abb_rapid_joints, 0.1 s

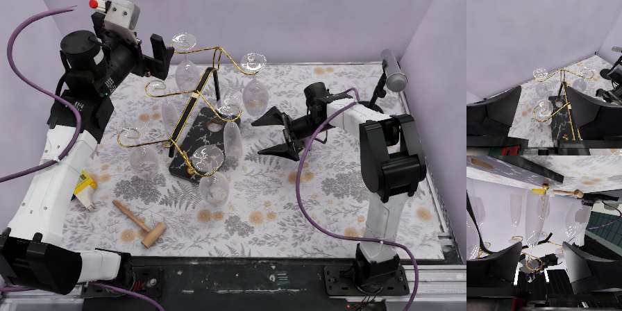R joints 13 113 76 -38 -62 98, 343 -53 152, -9 88 -47, -97 -17 -15, 80. L joints -11 74 82 -9 14 5, 407 188 429, 91 -42 -4, -42 -90 -9, 92. Camera -190 3 940, 52 2 -85, 0 -100 -2
T_ROB_R: MoveAbsJ [13.3,112.9,75.8,-38.1,-61.7,97.6], vmax, fine, tool0;
T_ROB_R: g_MoveTo 80.3;
T_ROB_L: MoveAbsJ [-10.6,74.5,81.6,-9.4,14.1,5.2], vmax, fine, tool0;
T_ROB_L: g_MoveTo 91.6;

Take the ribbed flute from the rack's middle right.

T_ROB_R: MoveAbsJ [15.2,115.2,78.5,-36.2,-66.9,105.7], vmax, fine, tool0;
T_ROB_R: g_MoveTo 81.2;
